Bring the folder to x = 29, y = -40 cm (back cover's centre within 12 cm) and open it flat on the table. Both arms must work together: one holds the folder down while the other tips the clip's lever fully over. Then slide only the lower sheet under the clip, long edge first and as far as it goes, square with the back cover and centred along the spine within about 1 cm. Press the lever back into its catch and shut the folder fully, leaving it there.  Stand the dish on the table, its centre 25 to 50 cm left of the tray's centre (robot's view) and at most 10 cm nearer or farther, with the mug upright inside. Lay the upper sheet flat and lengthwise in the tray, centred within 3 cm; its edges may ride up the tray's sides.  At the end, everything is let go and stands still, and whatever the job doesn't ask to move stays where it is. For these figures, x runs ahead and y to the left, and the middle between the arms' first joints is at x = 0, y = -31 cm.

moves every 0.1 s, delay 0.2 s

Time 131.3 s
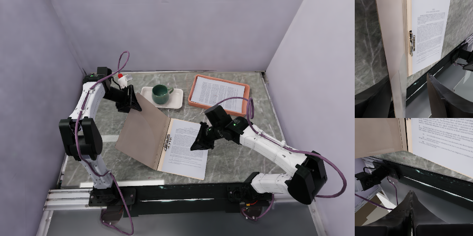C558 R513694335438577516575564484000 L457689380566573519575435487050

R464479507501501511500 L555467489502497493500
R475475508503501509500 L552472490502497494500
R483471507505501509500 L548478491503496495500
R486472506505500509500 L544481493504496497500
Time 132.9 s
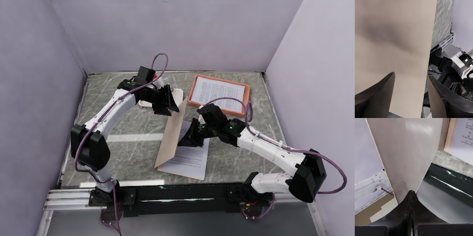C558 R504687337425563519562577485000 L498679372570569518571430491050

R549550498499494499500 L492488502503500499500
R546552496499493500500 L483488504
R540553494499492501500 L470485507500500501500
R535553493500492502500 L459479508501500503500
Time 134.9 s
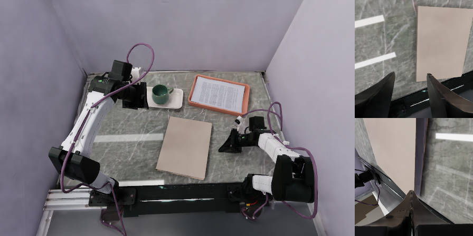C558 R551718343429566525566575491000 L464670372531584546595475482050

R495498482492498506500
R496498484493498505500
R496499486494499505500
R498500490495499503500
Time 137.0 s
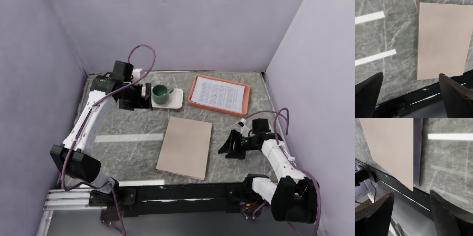C558 R554712337438573529574567489066 L464672371530585543595475483086

R531480507507518471500
R526487507504515479500
R520491506503512486500
R514493506502508491500
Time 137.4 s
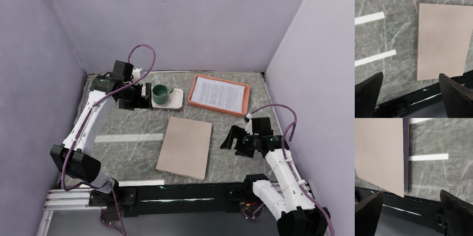C558 R559705338463582544588546487085 L464672372530585543595475482086

R510491506503506494500
R507490506503504496500
R505489507504503496500
R504490507504502497500
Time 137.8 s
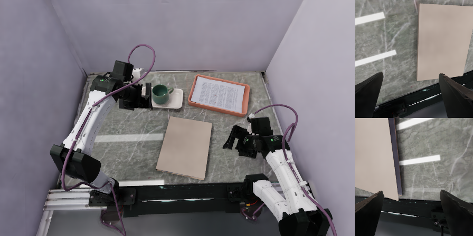C558 R562705338472585545590540481085 L464672372530585543595475483086

R502494504503501498500
R501498502
hold
hold
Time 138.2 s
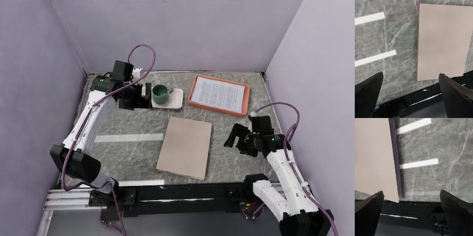C558 R563703339475584548590538481085 L464672372530585544595476483086

hold
hold
hold
hold
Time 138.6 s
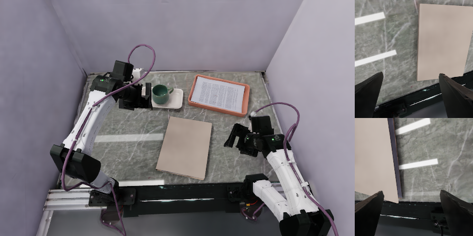C558 R563703340476584548591537480085 L464672372530585544595476483086

hold
hold
hold
hold
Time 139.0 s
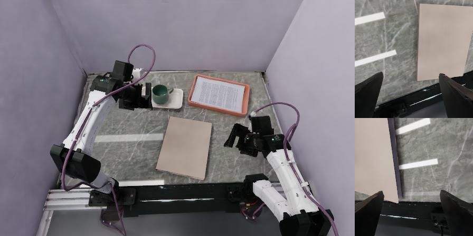C558 R563703340476584548591537480085 L464672372530585544595476483086

hold
hold
hold
hold
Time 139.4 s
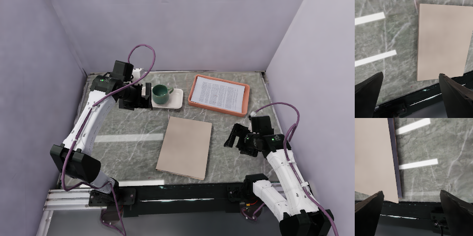C558 R563703340476584548591537480085 L464672372530585544595476483086

done
